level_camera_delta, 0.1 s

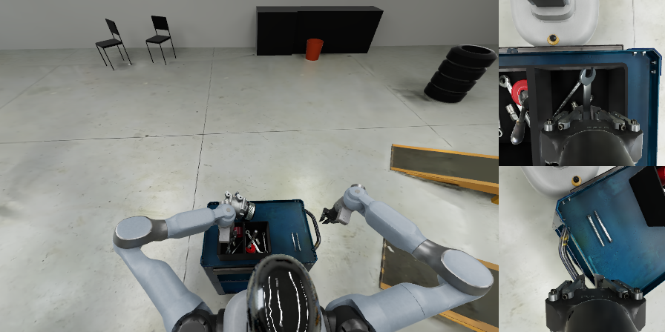R 375 992 505, -20 97 14, -86 -24 44, 17. L -116 1089 437, -1 100 0, -100 -1 0, 14. Camera 1158, 0 74 68, 100 1 0

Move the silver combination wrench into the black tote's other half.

R500500500500500500501 L496465489500500500486
